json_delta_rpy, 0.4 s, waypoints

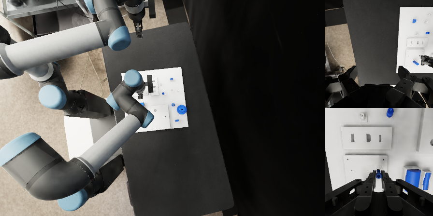R 427 210 61, 0 1 -100, -14 -99 -1, 11. L 510 454 301, 0 0 -100, -15 -99 0, 85. Camera 500 -19 1081, 2 9 -100, 97 -25 0

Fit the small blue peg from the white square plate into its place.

{"right": {"position": {"x": -0.6, "y": 0.5, "z": -3.9}, "rotation": {"roll": -0.2, "pitch": 0.1, "yaw": 0.1}, "grip": 0.00}, "left": {"position": {"x": -0.6, "y": 0.0, "z": 0.2}, "rotation": {"roll": 0.0, "pitch": 0.0, "yaw": 0.1}}}
